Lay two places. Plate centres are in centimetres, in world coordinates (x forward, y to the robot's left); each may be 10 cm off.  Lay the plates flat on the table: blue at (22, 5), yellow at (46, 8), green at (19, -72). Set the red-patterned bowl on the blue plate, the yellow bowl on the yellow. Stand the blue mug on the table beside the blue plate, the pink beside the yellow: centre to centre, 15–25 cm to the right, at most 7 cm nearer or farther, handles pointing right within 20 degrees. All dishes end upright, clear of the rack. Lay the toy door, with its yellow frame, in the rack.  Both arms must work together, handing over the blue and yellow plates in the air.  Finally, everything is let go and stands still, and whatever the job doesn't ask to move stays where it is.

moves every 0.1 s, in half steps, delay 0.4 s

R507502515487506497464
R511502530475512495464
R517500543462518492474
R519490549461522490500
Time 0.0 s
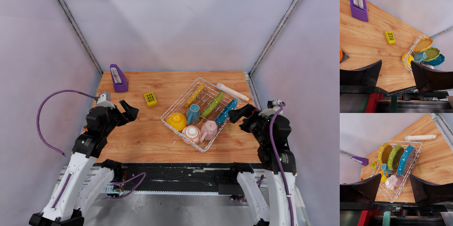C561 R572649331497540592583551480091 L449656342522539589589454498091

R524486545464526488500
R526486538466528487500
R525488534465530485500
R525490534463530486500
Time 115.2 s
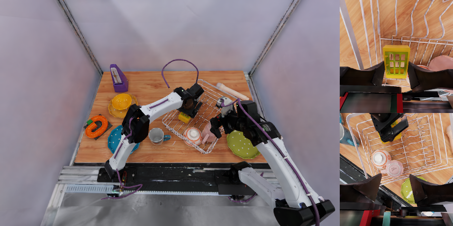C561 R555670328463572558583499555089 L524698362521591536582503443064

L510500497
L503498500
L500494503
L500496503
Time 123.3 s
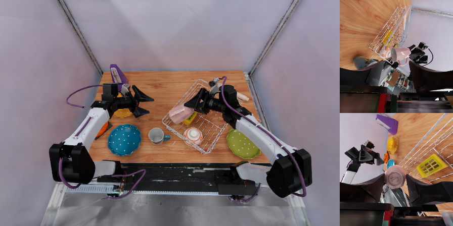C561 R520659351426542553556582513068 L471660354579544544535410527081

R453412518504504559490 L524484485489498470500
R459418513508502551490 L524492485489500478500
R460426512505504550490 L520492486493502485500
R467422514507506549490 L511492491498502491500
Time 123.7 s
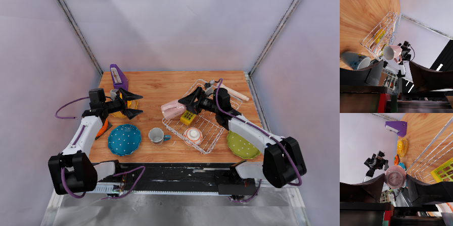C561 R512657355420529553535594502068 L461654353581529551510408537081

R467418514507506549490 L508498488499502496500
R475422510510504541490 L508502488
R478424508510504538490 L509506485
R482424507510506538490 L508506488
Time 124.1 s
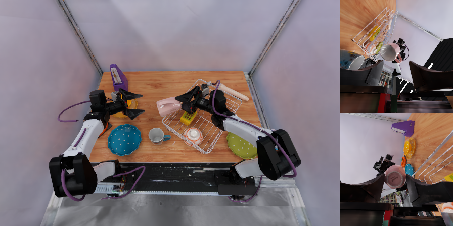C561 R507657357418520553521598497068 L463653353582525552502409541081

R479428506509506539490 L505506491
R478432505509504539490 L502504496
R479432506509504539490
R487430503511504535490
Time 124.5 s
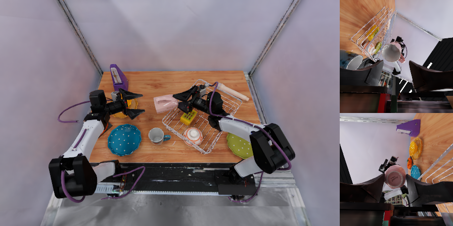C561 R504655358417512554510599493068 L463652352582524552501409541081

R493428501514504530490
R497426497516504526490
R499428496516504523490
R499434496516504520490
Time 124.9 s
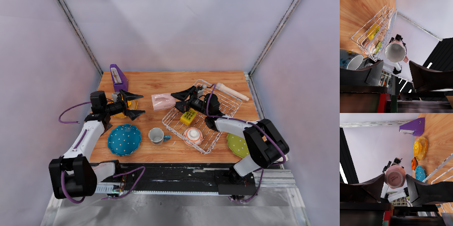C561 R500655360417507555500599488068 L464653352582524552501409542081

R498438494515502519490
R498440494517502517490
R501448494514502514490
R503456497513502510490
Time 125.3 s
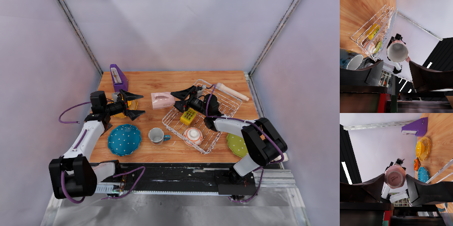C561 R500654361417504556497599488068 L464653352582524551501409542081

R503466497511500507490
R503474497508500504490
R502480499505500503490
R502484499
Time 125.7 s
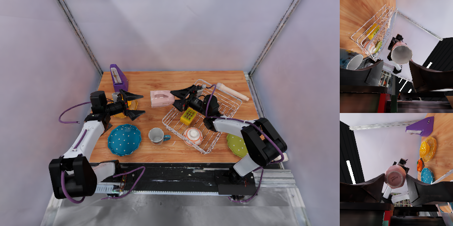C561 R500650360418498556492599491068 L464653352583524551501409542081

R502488499
R500490500
R501492502
R500496503
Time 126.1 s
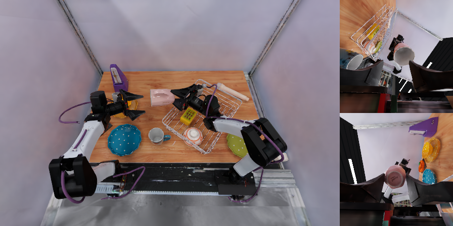C561 R500648360418495557490599494068 L464653352583524551501409542081

hold
hold
hold
hold
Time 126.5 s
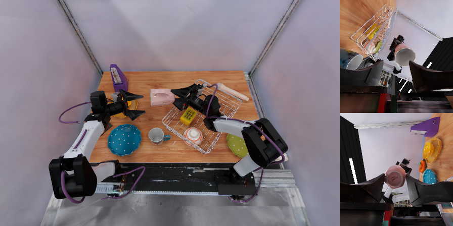C561 R500647360418494557489599495068 L464653352583524551501409542081

hold
hold
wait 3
L525506495496502495462
L545510492492502494462
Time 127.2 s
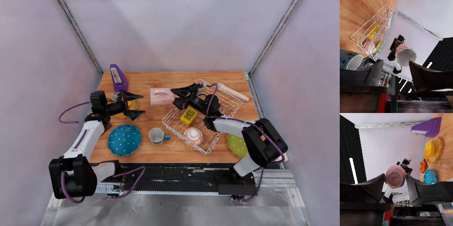C561 R500646360418493557489599495068 L464653352583524551501409542081

L556514490490502490473
L541504500491498492500
L529492513496492495500
L523486522499490496500
L528488521500490497500
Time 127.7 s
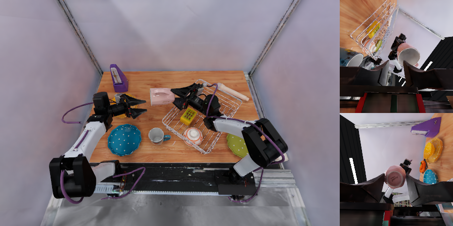C561 R500646360418493557489599495068 L470656349585524546501411545043

L523492522499490498500
L517496524499488498500
L513496525499488498500
L513496525499488498500
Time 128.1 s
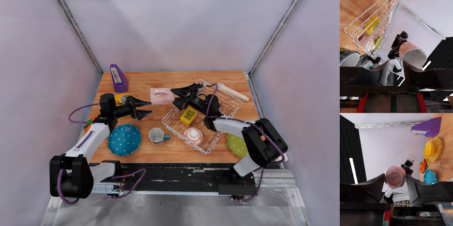C561 R500646360418493557489599495068 L474656349586523546499411546043

L515494524499488498500
L513494523500488500500
L508494519500490500500
L502492519500490500500
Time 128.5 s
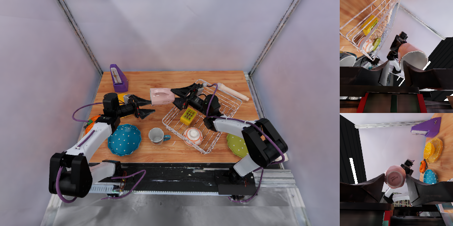C561 R500646360418493557489599495068 L477655350585523547499411545043

L500492516500492497500
L500492516500492497500
L501492514500494497500
L500494513499494498500
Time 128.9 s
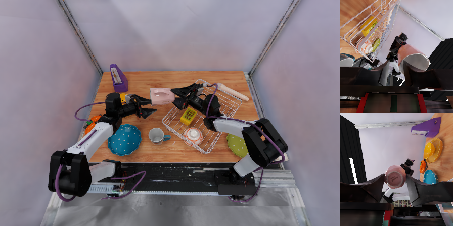C561 R500646360418493557489599495068 L479656351584523548498411546043

L500494510
L501494507
L501492504
L501492502
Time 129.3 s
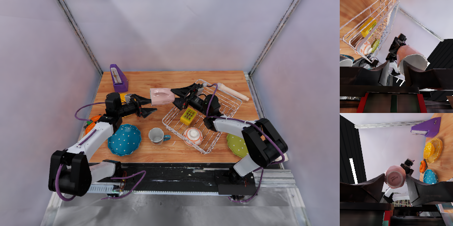C561 R500647360418493557489599495068 L479655352584523550497411546043

L501492502
L500494500
L500492500
L500494500
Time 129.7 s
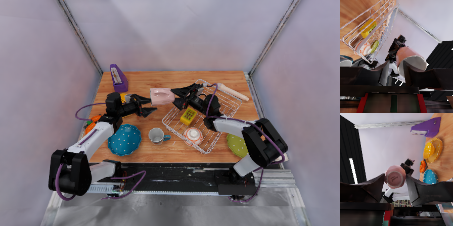C561 R500647360418493557489599495068 L479656353583523551496412547043

L500494500
L500496500
hold
hold
hold
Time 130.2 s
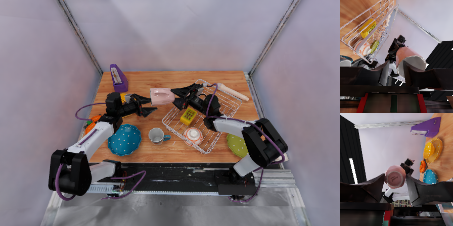C561 R500647360418493556489599495068 L479655353583523551496412546043

hold
L500500500500500500460
L500500500500500500460
L500500500500500500472
L500500500497500500494
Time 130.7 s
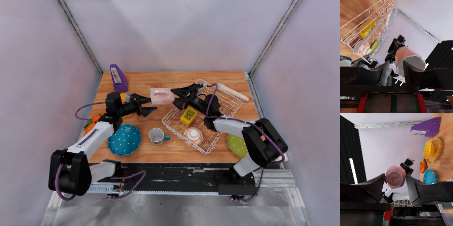C561 R500647360418493556489599495068 L479655353583523551496411546043

L500500500497500500494
L500500500496500498494
hold
hold
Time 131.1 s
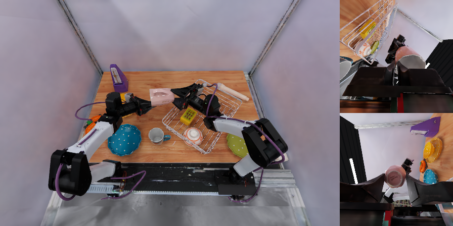C561 R500647360418494556489599494068 L479655353583522551497410544007

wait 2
R502500499502500499523
R502500499502500499523
R506500498502500499522
R506512498 L500492500507500499495
R535518489 L477488506511500504495
R563522482 L453486515511500507495
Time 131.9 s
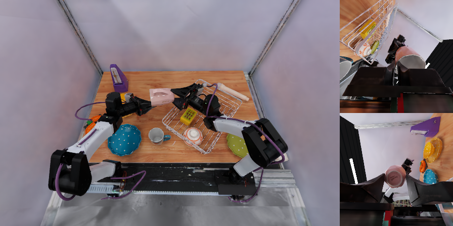C561 R500646360418493556488599495078 L479655353583523551496411546006

R564524481 L455486514511502507495
R558540476492500484500 L461496519508502516495
R537558472486496470500 L479506515506506526495
R527578470479496458500 L486516514502506537495
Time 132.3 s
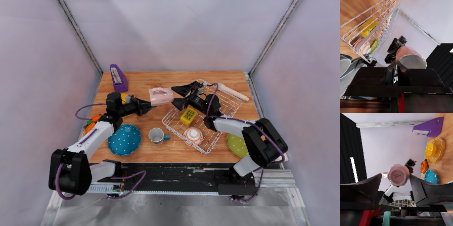C561 R501645360418491556487599497090 L478656354583525551495414550006

R521594472475498451500 L486526517501504546495
R517608476471498446500 L481538524498500554495
R512618477467498444500 L479548525494500559495
R513616479467500441500 L475552526491500562495
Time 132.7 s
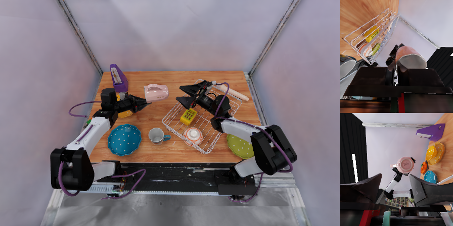C561 R510640357418488556488599504090 L472655358579531553500414551006

R515602477470500442500 L478550521490502563495
R520592474474500443500 L478548518490502563495
R522592469473500442500 L476544517490504563495
R525600467473500439500 L473542517490504563495
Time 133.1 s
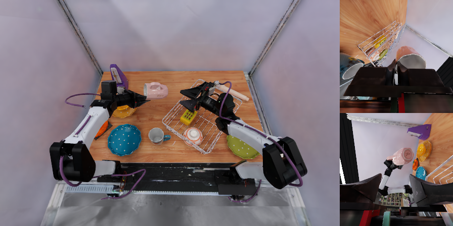C561 R512644353417504556506600501090 L469658364569549553517418554006

R525602464471500436500 L470542517490504563495
R526602456471500433500 L467540517488504564495
R528600449470498432500 L467538517487504563495
R534600444470498429500 L466536518487504563495
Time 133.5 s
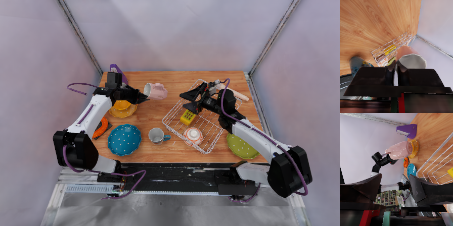C561 R513647351420522556526597499090 L467664369552570549538430560006

R541600443470498426500 L463534518487504563495
R546600439470496426500 L460534515485504564495
R549602437469496424500 L459534513485504564495
R553604436468496423500 L455534511485504567495
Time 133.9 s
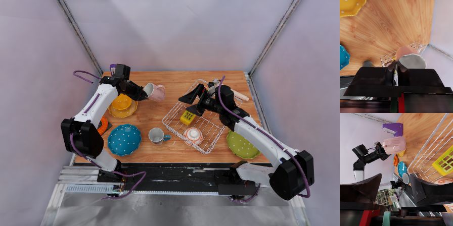C561 R514652349428542555547588494090 L465669374531585543556447564006

R555606437467496421500 L454534510485504567495
R559604436467496421500 L454552504487504560495
R562598436467496421500 L456570500488504551495
R560588443471496433500 L460562492490504542495
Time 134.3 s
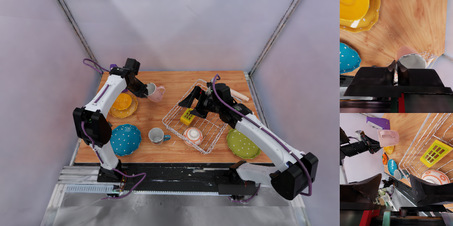C561 R516655344442562553570571492090 L463674380505593537568470567006

R561582442471496433500 L466544489491504530496
R566582438471496430500 L474524490495506522496
R566578435471494423500 L477510491498506517496
R569576433471494420500 L480506491499506514496
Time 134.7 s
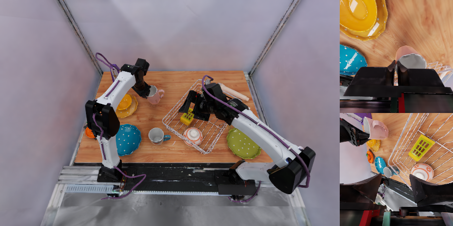C561 R518660341458576549584553490090 L461681383488594532572486568006

R571578439473496429500 L481506490499506514495
R572576446475498441500 L480506488497506515495
R569570451478498451500 L483504488497504513495
R561566458480498457500 L488500492499504508496
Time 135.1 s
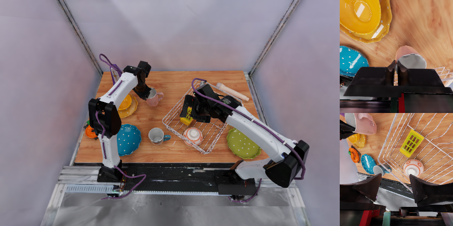C561 R519665337474586545594533490090 L459685383483594531573491568006

R554568456480496460500 L494498492
R554572453477496459500 L498494494
R556574452477496459500 L500490497
R557572453477496459500 L503488500
